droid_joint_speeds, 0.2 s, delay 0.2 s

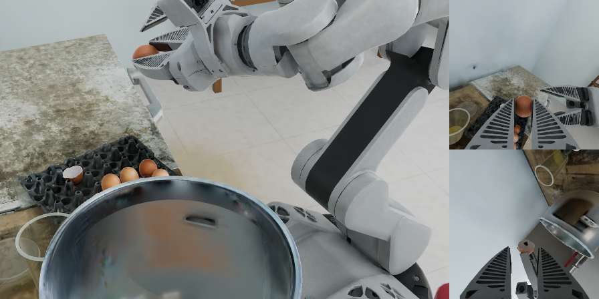R joints -65 5 -26 -152 117 28 -52, 524 30 415, 86 51 -10, -44 62 -65, 55. L joints -63 65 118 -89 -93 26 -56, 572 79 421, 14 -90 -40, -87 -31 38, 34. Base. Camera 887 755 805, -44 -66 -61, -83 55 0

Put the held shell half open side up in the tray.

[0.00, 0.00, 0.00, 0.00, 0.00, 0.00, 0.00, 0.53, 0.00, 0.00, -0.01, 0.00, -0.01, -0.01, 0.00, 0.74, 0.000, 0.000, 0.00]
